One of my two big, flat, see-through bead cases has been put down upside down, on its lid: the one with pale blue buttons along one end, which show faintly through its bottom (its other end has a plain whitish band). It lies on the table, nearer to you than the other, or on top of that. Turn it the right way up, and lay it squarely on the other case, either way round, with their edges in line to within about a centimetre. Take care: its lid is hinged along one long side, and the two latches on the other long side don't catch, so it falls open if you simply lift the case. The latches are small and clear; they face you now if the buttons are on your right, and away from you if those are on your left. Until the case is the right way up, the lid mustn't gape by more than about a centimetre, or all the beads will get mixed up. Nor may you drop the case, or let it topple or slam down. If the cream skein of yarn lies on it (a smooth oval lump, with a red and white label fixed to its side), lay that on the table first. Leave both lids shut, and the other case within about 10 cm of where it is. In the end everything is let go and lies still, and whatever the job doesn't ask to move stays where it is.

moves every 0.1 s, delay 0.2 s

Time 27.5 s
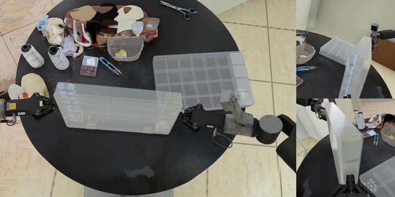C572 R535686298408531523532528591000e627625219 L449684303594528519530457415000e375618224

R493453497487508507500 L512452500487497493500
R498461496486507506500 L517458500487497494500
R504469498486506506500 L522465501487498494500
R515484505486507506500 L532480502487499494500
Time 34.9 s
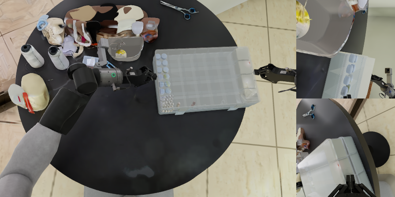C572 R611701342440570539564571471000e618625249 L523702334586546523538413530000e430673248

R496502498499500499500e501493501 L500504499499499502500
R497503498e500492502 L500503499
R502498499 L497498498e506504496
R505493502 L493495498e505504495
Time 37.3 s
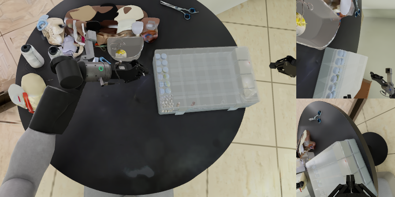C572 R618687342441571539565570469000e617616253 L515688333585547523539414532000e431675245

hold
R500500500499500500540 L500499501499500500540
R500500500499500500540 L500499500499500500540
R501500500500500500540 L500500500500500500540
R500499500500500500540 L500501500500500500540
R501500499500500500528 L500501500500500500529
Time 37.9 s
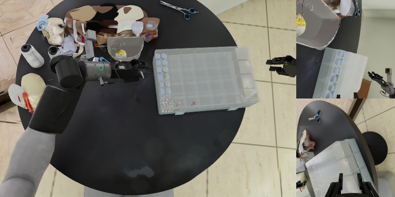C572 R618687342441571538564570469036e617615253 L514688333585547523539414532035e431675246

R500500500500500500514 L500500500500500500515
hold
hold
hold
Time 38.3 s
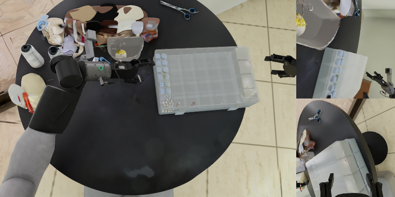C572 R618687342441571538565570469070e617615253 L514688333585547523539414532070e431675246

hold
hold
hold
hold
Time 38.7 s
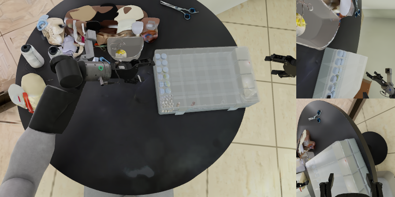C572 R618687342441571538565570469070e617615253 L514688333585547523539414532070e431675246

hold
hold
hold
hold
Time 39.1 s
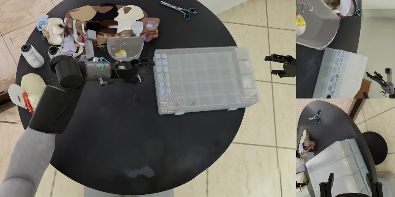C572 R618687342441571538565570469070e617615253 L514688333585547523539414532070e431675246

hold
hold
hold
hold
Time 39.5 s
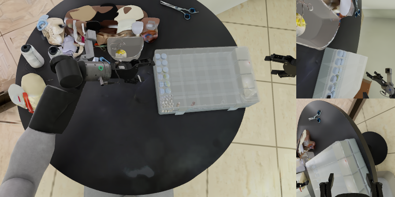C572 R618687342441571538565570469070e617615253 L514688333585547523539414532070e431675246

done
